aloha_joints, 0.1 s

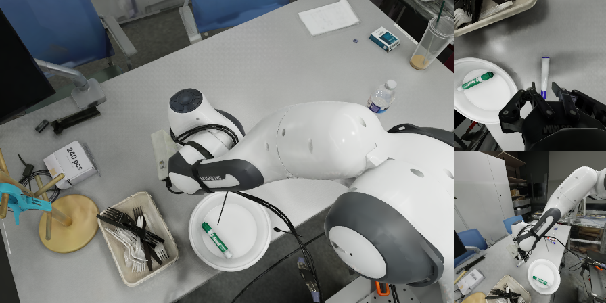R joints 2 45 11 -95 -12 138 125, 661 133 39, -1 0 -100, 96 -28 -1, 48. Camera 277 276 934, 40 -24 -89, -53 -85 0
[0.029, 0.791, 0.188, -1.664, -0.204, 2.413, 2.179, 0.54]

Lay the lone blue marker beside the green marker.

[0.040, 0.839, 0.178, -1.629, -0.212, 2.436, 2.185, 0.54]
